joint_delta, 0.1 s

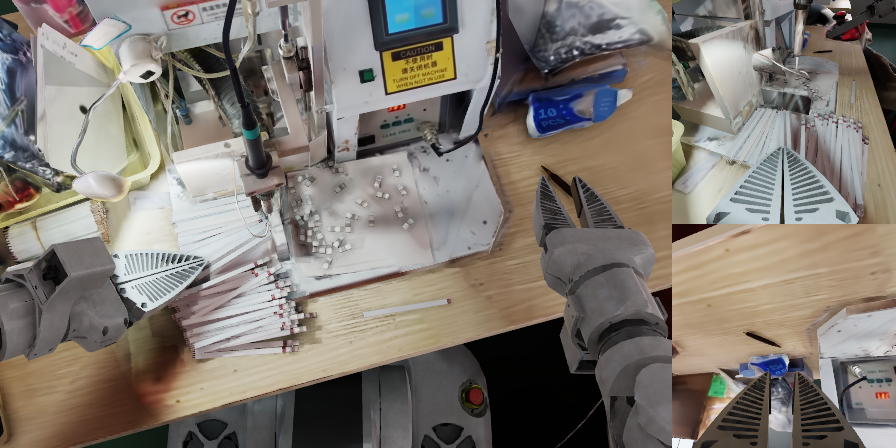R joints -93 -30 1 -130 -127 56 34, 592 -269 60, 84 -1 -55, 1 100 0, 30. L joints 89 58 8 -113 -32 33 -40, 508 157 14, 43 -64 -63, -83 -55 0, 0. Camera 285 -12 798, 33 0 -94, 1 -100 0

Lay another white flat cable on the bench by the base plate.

R500500500500500500500502 L494499505507501500498500
